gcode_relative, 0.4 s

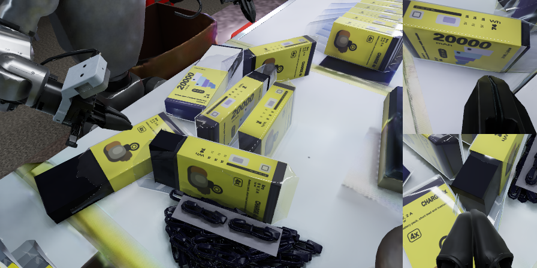R 245 -178 140, 52 58 -63, 69 -72 -10, 0. L 195 297 141, 69 -39 -61, -43 -90 8, 0. Camera 567 -354 446, -48 53 -70, 78 63 -5

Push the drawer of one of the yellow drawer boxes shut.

T1 G91 G1 X-3.8 Y52.5 Z-13.8 A0.6 B1.3 C10.9 S0.0
T2 G91 G1 X-20.8 Y9.8 Z-27.2 A-0.4 B2.3 C-2.6 S0.0
